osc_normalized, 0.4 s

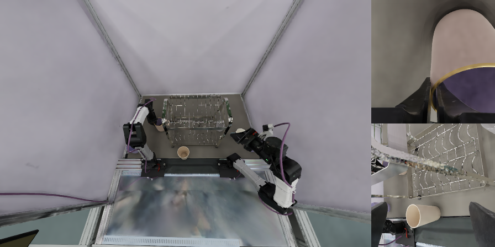R 86 -257 354, 85 31 -42, -8 -71 -70, 92. L 322 318 102, 15 6 -99, 39 -92 1, 5. Camera -165 14 960, 50 3 -87, 1 -100 -3

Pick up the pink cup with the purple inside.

[-0.017, 0.095, 0.047, 0.044, -0.118, 0.178, -1.00, 0.003, 0.075, 0.362, 0.055, -0.066, 0.002, 1.00]
